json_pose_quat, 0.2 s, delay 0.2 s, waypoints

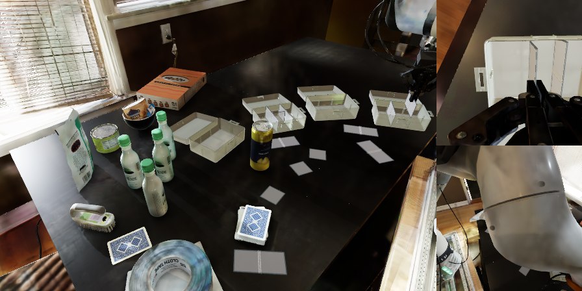R 172 -560 98, 0 -2 -100, 95 30 0, 5. Camera 195 495 546, 49 -63 -60, -80 -60 -3
{"arm": {"position": [0.172, -0.560, 0.098], "rotation": [0.007, 0.592, 0.806, -0.005], "gripper": 0.005}}

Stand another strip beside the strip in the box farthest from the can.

{"arm": {"position": [0.165, -0.562, 0.097], "rotation": [0.006, 0.589, 0.808, -0.005], "gripper": 0.000}}
